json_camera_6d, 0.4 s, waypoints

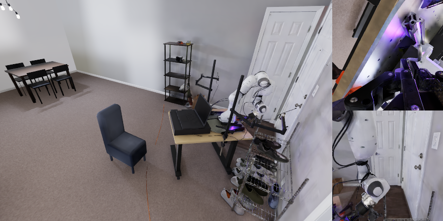R 964 131 1990, -86 44 25, -42 -33 -85, 6. Camera 1211, 0 -85 -52
{"arm": {"position": [0.964, 0.131, 1.990], "rotation": [0.291, 0.834, -0.469, -0.420, -0.329, -0.846], "gripper": 0.006}}

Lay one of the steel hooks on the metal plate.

{"arm": {"position": [0.938, 0.155, 1.996], "rotation": [0.326, 0.825, -0.462, -0.421, -0.311, -0.852], "gripper": 0.000}}
